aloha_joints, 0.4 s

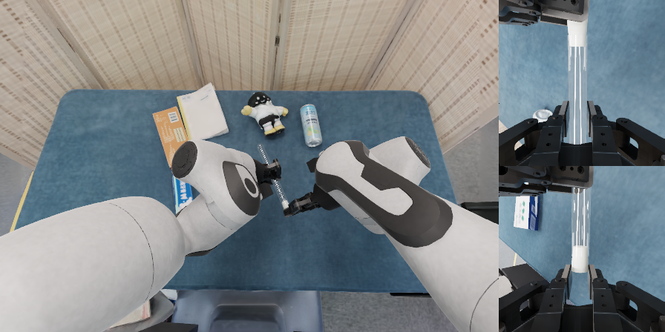R joints 52 -4 -48 -145 42 127 -94, 404 -111 163, -15 56 -81, 35 -74 -57, 18. L joints -3 9 -29 -136 -67 163 143, 490 -55 162, 23 -53 -82, -33 75 -57, 19. Camera 217 -11 868, 40 3 -92, 6 -100 0
[-0.049, 0.154, -0.502, -2.382, -1.173, 2.851, 2.496, 0.22, 0.916, -0.070, -0.836, -2.539, 0.726, 2.222, -1.645, 0.21]

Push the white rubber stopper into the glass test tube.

[-0.050, 0.151, -0.503, -2.384, -1.171, 2.848, 2.491, 0.00, 0.923, -0.026, -0.833, -2.503, 0.762, 2.208, -1.660, 0.00]
